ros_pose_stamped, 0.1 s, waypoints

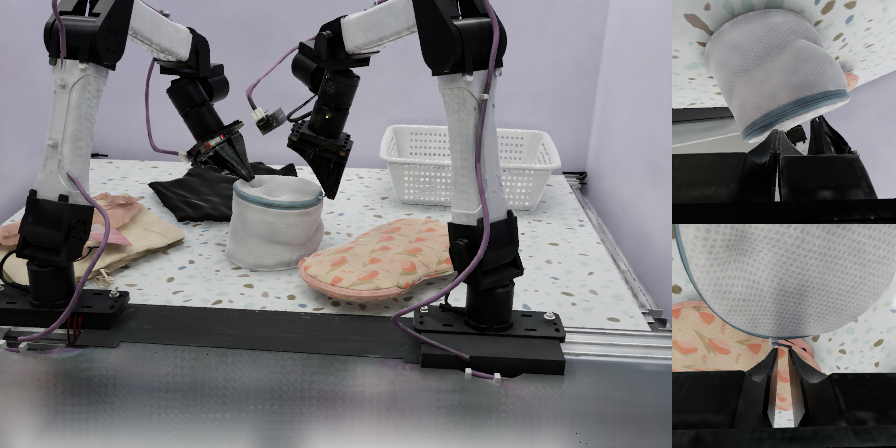R 262 -58 115, 0 30 -95, 100 -2 -1, 14. L 295 85 125, -19 -54 -82, 69 -67 27, 0. Camera -948 -181 547, 92 8 -37, 9 -100 1
right_pose: {position: {x: 0.2622, y: -0.0580, z: 0.1150}, orientation: {x: -0.707, y: -0.690, z: -0.106, w: 0.109}}
right_gripper: {position: 0.0136}
left_pose: {position: {x: 0.2948, y: 0.0846, z: 0.1249}, orientation: {x: 0.892, y: 0.340, z: -0.195, w: 0.228}}
left_gripper: {position: 0.0000}

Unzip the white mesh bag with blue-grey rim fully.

right_pose: {position: {x: 0.2866, y: -0.0507, z: 0.1150}, orientation: {x: -0.609, y: -0.774, z: -0.105, w: 0.137}}
right_gripper: {position: 0.0081}
left_pose: {position: {x: 0.2967, y: 0.0935, z: 0.1092}, orientation: {x: 0.901, y: 0.340, z: -0.182, w: 0.199}}
